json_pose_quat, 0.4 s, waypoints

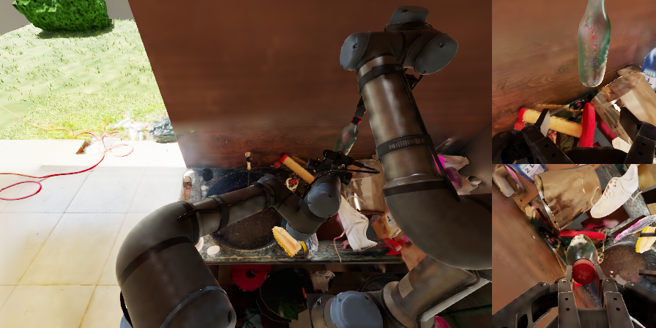R 558 -403 469, 1 0 -100, -83 55 0, 30. L 449 -313 338, 79 -41 -45, -47 -88 -3, 88. Camera -42 -2 911, 66 1 -75, 0 -100 -1
{"right": {"position": [0.558, -0.403, 0.469], "rotation": [0.005, -0.473, 0.881, 0.000], "gripper": 0.030}, "left": {"position": [0.449, -0.313, 0.338], "rotation": [0.114, 0.825, -0.215, 0.511], "gripper": 0.088}}

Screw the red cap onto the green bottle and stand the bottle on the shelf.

{"right": {"position": [0.559, -0.406, 0.472], "rotation": [0.009, -0.478, 0.879, 0.003], "gripper": 0.000}, "left": {"position": [0.446, -0.311, 0.338], "rotation": [0.113, 0.825, -0.215, 0.510]}}
